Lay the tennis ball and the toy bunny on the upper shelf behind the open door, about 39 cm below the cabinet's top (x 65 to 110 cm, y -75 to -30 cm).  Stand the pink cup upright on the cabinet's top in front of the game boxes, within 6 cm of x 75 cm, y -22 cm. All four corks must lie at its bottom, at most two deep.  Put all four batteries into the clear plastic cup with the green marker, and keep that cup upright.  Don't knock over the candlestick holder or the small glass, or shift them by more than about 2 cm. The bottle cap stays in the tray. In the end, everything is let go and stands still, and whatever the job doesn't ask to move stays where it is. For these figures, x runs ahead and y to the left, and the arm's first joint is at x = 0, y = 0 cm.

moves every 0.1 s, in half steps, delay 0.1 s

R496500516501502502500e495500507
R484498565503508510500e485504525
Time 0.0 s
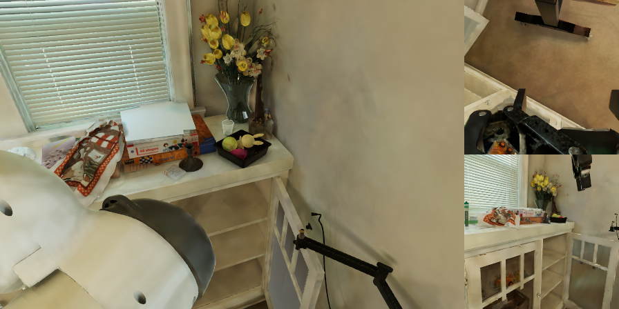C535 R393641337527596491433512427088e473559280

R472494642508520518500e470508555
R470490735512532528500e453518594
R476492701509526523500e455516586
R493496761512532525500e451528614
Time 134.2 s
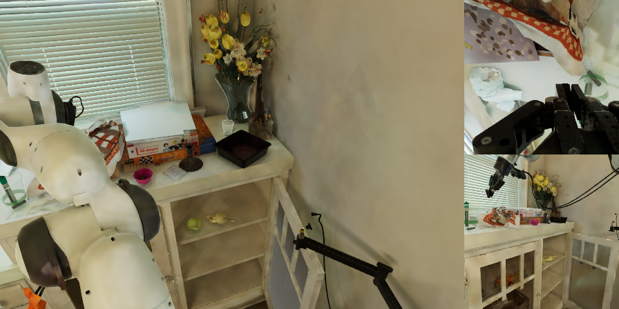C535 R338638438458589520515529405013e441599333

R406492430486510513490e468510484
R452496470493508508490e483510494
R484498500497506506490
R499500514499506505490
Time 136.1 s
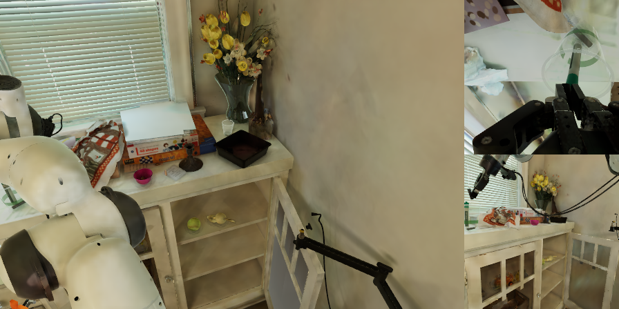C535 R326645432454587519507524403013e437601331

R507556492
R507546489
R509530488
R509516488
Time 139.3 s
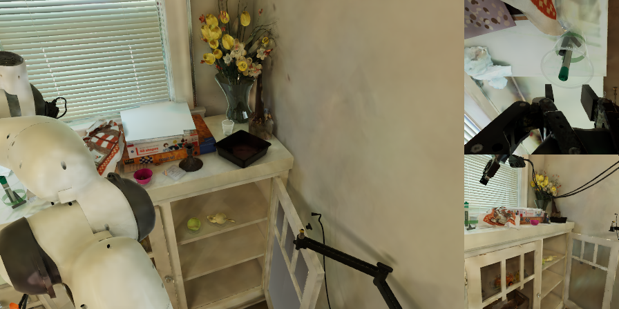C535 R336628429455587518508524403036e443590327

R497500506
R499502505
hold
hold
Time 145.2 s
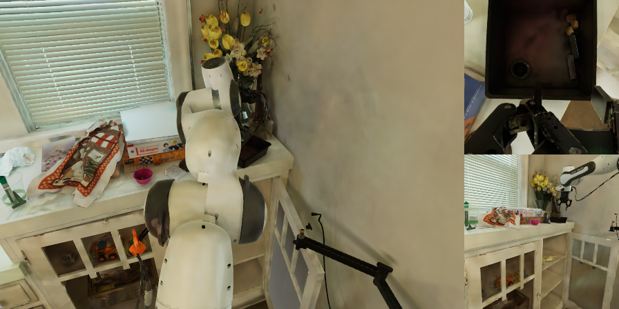C535 R508651487522592532573506432066e489599346

R583536535509500483505
R583536539510500482500
R582534540509500481500
R586534540511500480500
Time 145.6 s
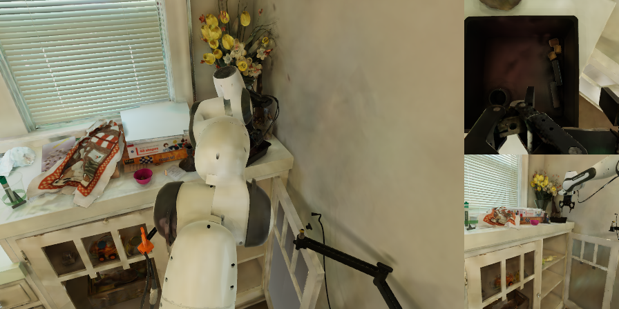C535 R521656490527590535573505431072e492602347

R587534542513500479500
R585532543514500480500
R578544538510500482500
R570558536509500483500
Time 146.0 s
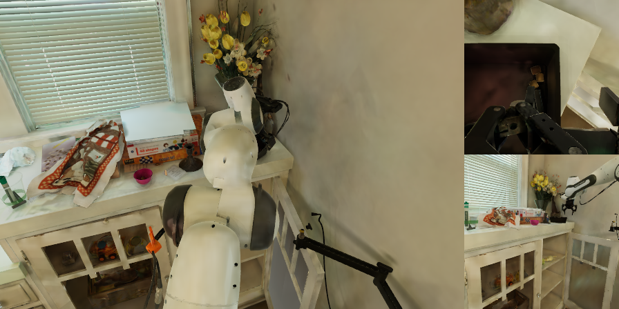C535 R533661493534586539572503431072e495606349

R549546532508500486500
R533554529504500491500
R523562524500500493500
R517548520501500495500
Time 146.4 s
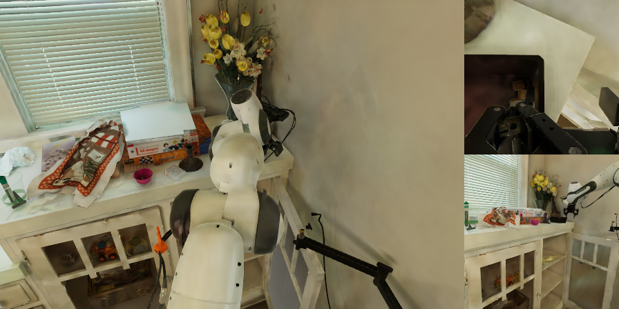C535 R539670494536585539572501431072e497610350

R515534521
R510524522503500494500
R506520522503500494500
R502520524503500494500
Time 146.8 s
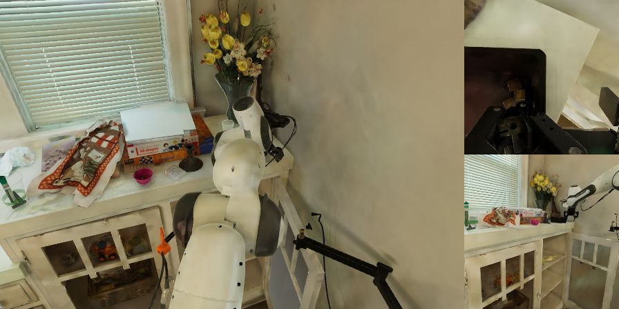C535 R540676494535585538572501431072e498613351

R501522525505500493500
R501520525505500493500
R500522523505500493500
R494518529506500490500
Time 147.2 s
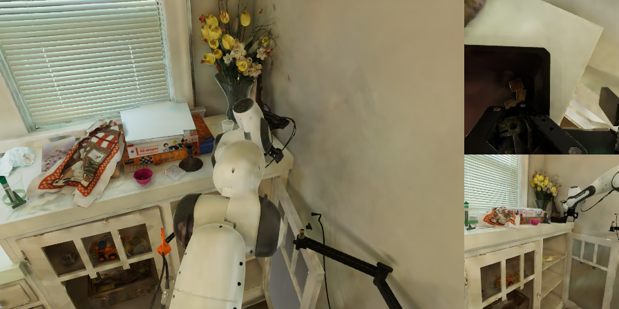C535 R540678495535585539573501431072e497614352

R488510535509500488500
R481504539513502486500
R477500544514502485500
R476500542514504485500
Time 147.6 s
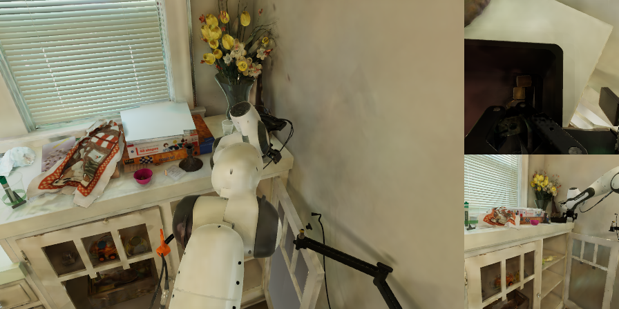C535 R537679497537583541574501432072e496615352

R476500542515504482500
R477498544516504484500
R477498544516502484500
R484498537513502486500
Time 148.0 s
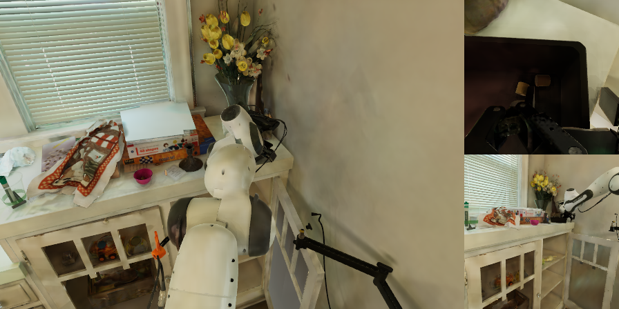C535 R534679500541579545573500432072e494617353

R492498530510502489500
R502480520508502493500
R512460512504504495500
R503464485492504507500
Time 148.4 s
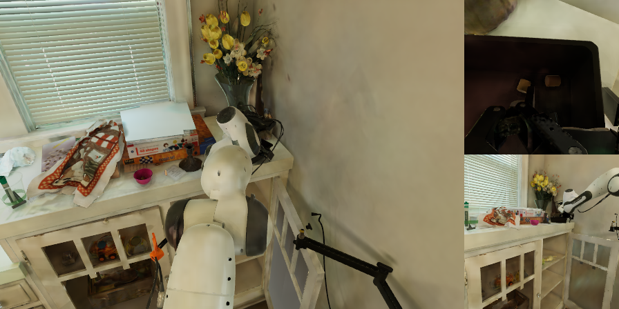C535 R533678502542578547573501432072e493617353

R491472457480502517500
R477484432469500527500
R467492420463500531500
R462496411460498535500
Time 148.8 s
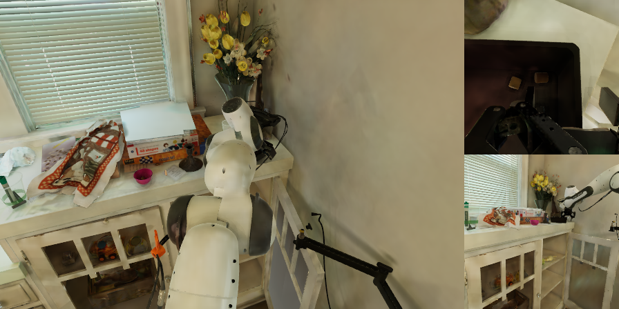C535 R533674495534586537572501431072e495613352

R460500408460498535500
R471506434470498524500
R481512460480498514500
R489522481490498506500
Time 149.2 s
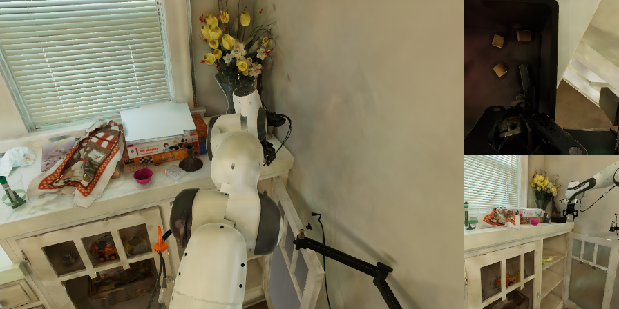C535 R529674484521595524572501431072e497609350

R490530492493500504500
R493532495
R493532500
R493526504
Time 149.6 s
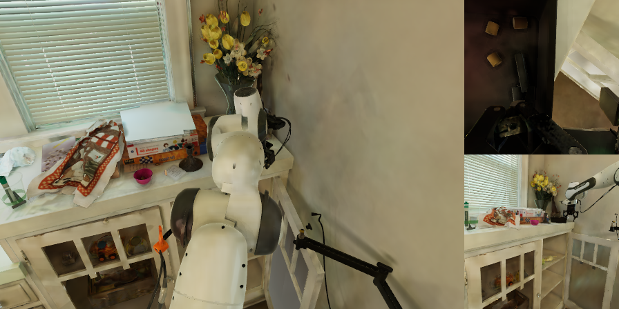C535 R528677483520596521573500431072e497609350

R495522507
R489516513502500499500
R484512521502500496500
R480510525506500494500
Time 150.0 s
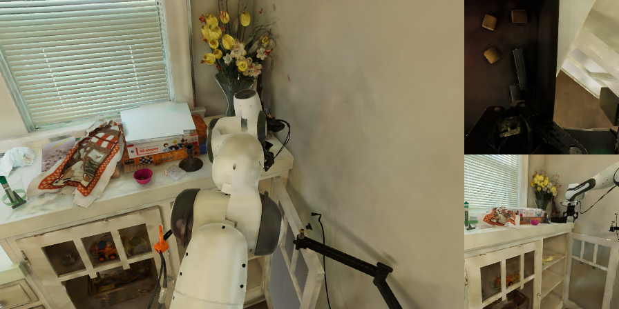C535 R527679483519596521573500432072e497610350

R477508532508502493500
R478508534508502490500
R482508533508504490500
R485506534509504488500
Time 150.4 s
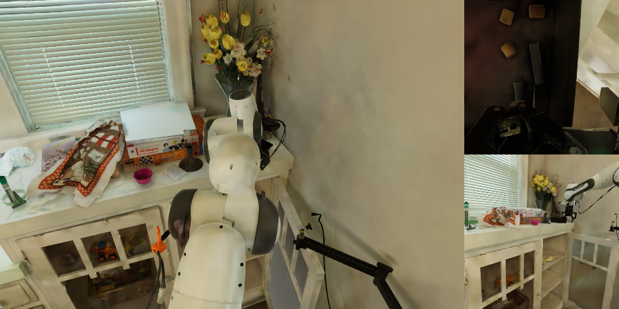C535 R522679485519595523574501433072e495610351

R488506535511506487500
R497504530509506488500
R500506523506506490500
R513488514505504493500
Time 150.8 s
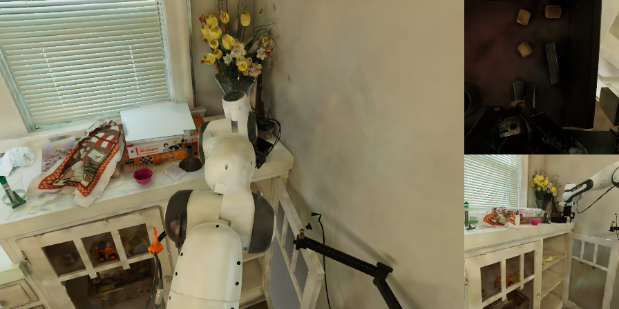C535 R520679487522594526574501433072e494611351

R520468507503504494500
R520468507501504495500
R516474504501504495500
R511484503500504496500
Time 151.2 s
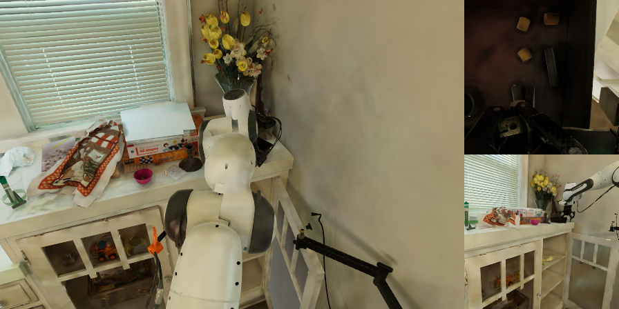C535 R522676488522594527573502432072e494610351

R507494500497504495500
R507498500497502495500
R505498501497502495500
R505498504
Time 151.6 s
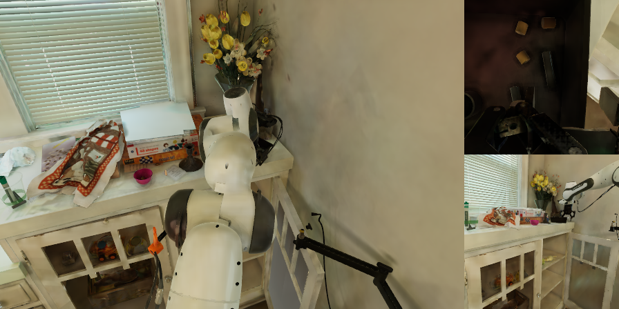C535 R522675488523594526573501432072e494610351

R503500505
R501504506
R501506506
R502506503
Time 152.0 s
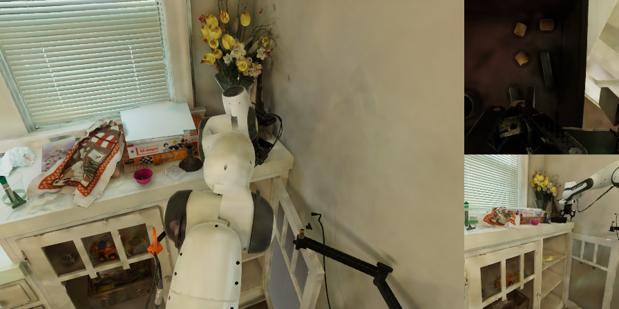C535 R522675488524593526573500432072e494611351

hold
hold
hold
R499496498
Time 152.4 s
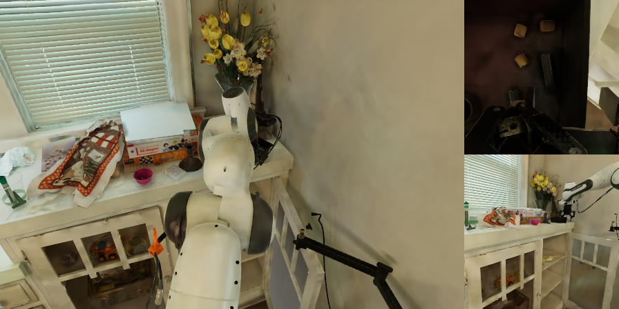C535 R523675488525593526573500432072e494612352

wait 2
R522496501503500498500
R544494504506500494500
R565492508508500493500
R574492512510500494500
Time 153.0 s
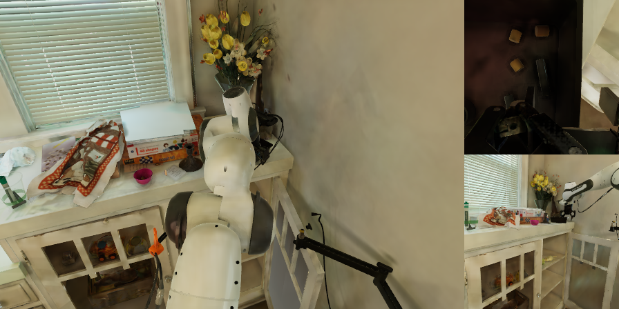C535 R527675488527592526572498431072e495612352

R557500511508498498500
R536508509504496500500
R513518511504494500500
R499526514504492500500
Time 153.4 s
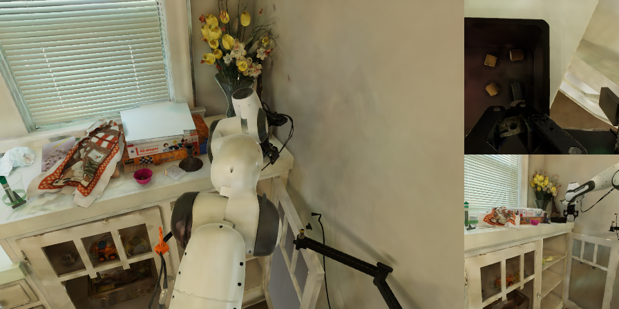C535 R534674488529592527570499429072e497613352

R496528516504492500500
R495530515504494500500
R494526513503494501500
R495520512502494499500
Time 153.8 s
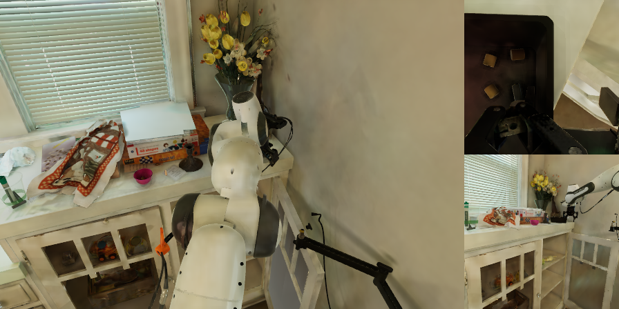C535 R534678489529592528571499430072e497614352

R491510517505494497500
R488504523507496496500
R483502526509496495500
R482502529510496494500
